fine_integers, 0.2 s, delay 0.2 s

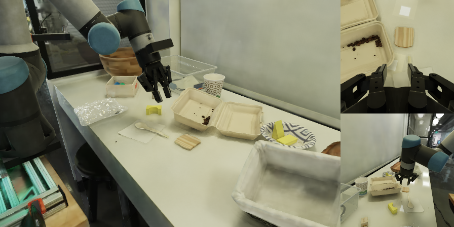R 390 -146 130, 6 -42 -91, -99 -14 0, 37. Camera -61 -685 417, 59 67 -45, 74 -68 -3
38991,-14558,12958,21291,-18512,4698,3705

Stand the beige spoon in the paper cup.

38291,-13849,10927,21381,-18436,4693,3696
